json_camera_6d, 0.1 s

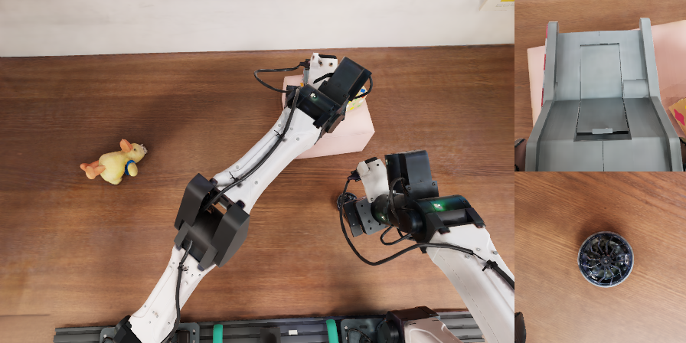R 226 73 709, -14 3 99, 92 -36 14, 87. L 124 -165 764, 2 -35 94, 100 6 0, 80. Camera 788, 0 -37 -93
{"right": {"position": [0.226, 0.073, 0.709], "rotation": [-0.359, -0.933, -0.025, 0.923, -0.359, 0.140], "gripper": 0.087}, "left": {"position": [0.124, -0.165, 0.764], "rotation": [0.059, -0.933, -0.354, 0.998, 0.062, 0.004], "gripper": 0.080}}

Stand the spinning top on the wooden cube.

{"right": {"position": [0.226, 0.073, 0.709], "rotation": [-0.360, -0.933, -0.024, 0.923, -0.359, 0.140], "gripper": 0.087}, "left": {"position": [0.127, -0.174, 0.759], "rotation": [0.042, -0.921, -0.388, 0.999, 0.052, -0.013], "gripper": 0.082}}
